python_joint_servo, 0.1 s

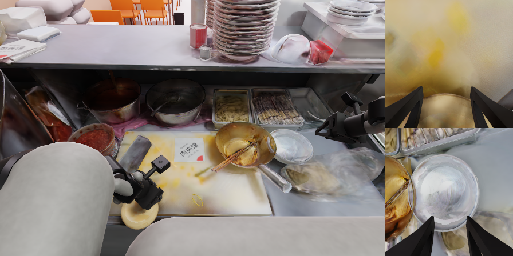R joints 3 35 33 -114 79 90 19, 479 -366 174, 48 24 -84, -11 -94 -33, 35. L joints 3 76 -32 -138 44 50 4, 340 187 39, 26 -25 -93, -68 -73 1, 52. Torso joints 683. Base. Camera 62 61 633, 70 0 -72, 0 -100 0
right.servo_j([0.055, 0.611, 0.572, -1.982, 1.380, 1.563, 0.338])
right.gripper.move(0.035)
left.servo_j([0.057, 1.326, -0.557, -2.412, 0.764, 0.867, 0.075])
left.gripper.move(0.052)
torso.move(0.683)
base.move(0.000, 0.000, 0.000)

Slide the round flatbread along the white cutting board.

right.gripper.move(0.036)
left.servo_j([0.038, 1.287, -0.556, -2.410, 0.777, 0.917, 0.084])
